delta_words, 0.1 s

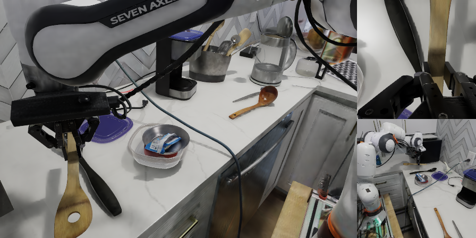R -215 355 404, -1 100 1, -93 0 -36, 23. Camera 468, 3 53 85, 100 -6 0

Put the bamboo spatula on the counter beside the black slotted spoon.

R left 32 down 37 near 18 tipnear 1 ccw 5 close 23
